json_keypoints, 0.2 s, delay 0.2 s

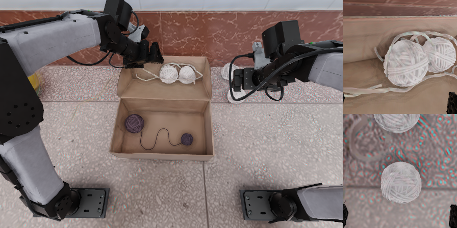R 372 -252 135, 41 1 -91, 1 -100 0, 94. L 469 90 138, 28 -50 -82, -19 -87 46, 94. Camera 50 5 588, 42 1 -91, 1 -100 -1
{"right": {"points": [323.4, -252.7, 244.8, 371.8, -195.0, 135.3, 372.4, -309.0, 134.8]}, "left": {"points": [434.6, 149.9, 236.1, 458.1, 40.6, 164.4, 479.2, 139.3, 111.5]}}

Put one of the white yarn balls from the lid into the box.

{"right": {"points": [326.5, -249.0, 235.9, 375.4, -192.6, 126.0, 374.6, -306.6, 126.3]}, "left": {"points": [442.9, 137.4, 233.4, 464.3, 24.7, 166.4, 487.7, 120.6, 109.5]}}
